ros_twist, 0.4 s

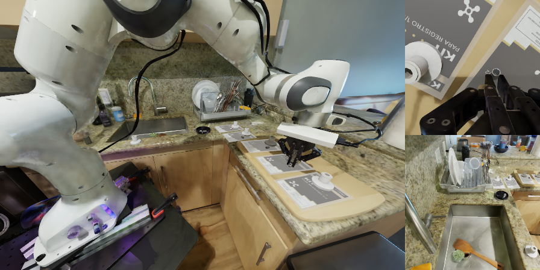R 554 -450 208, 0 0 -100, 11 99 0, 9. Camera 41 -440 534, 66 60 -46, 66 -75 -2

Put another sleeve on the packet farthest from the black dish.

twist: {linear: {x: 0.001, y: 0.000, z: 0.001}, angular: {x: -0.01, y: -0.01, z: 0.00}}
gripper: {position: 0.021}
